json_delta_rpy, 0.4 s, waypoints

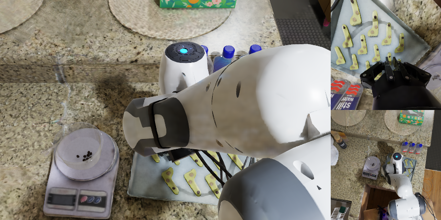R 497 -25 28, -1 0 -100, -7 100 0, 21. Camera 90 180 812, 55 -24 -80, -37 -93 2

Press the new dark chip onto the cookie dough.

{"arm": {"position": {"x": -2.9, "y": -1.4, "z": 0.0}, "grip": 0.00}}
